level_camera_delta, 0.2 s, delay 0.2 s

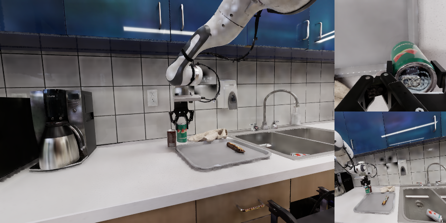R 73 149 732, 0 100 0, -98 0 -19, 58. Camera 282, 0 7 100, 100 4 0

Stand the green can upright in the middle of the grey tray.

R576490481501505500460
